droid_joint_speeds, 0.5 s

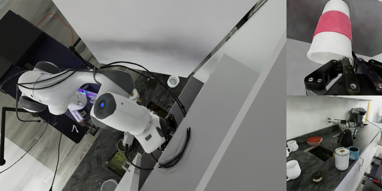R joints 41 1 -26 -73 -2 119 -6, 665 167 653, 69 13 -71, -30 95 -11, 12. Camera 539 140 1327, -10 13 -99, 83 55 -1

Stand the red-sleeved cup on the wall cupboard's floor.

[0.01, -0.02, 0.00, -0.04, -0.03, 0.02, 0.01, 0.64]
